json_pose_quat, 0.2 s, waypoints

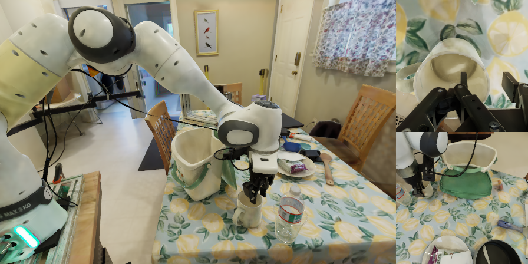R 671 -157 80, 1 0 -100, 98 18 1, 45. Camera 313 -523 577, 33 84 -43, 92 -40 -6
{"arm": {"position": [0.671, -0.157, 0.080], "rotation": [0.004, 0.641, 0.768, 0.002], "gripper": 0.045}}

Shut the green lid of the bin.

{"arm": {"position": [0.663, -0.148, 0.134], "rotation": [-0.013, 0.647, 0.763, 0.019], "gripper": 0.056}}
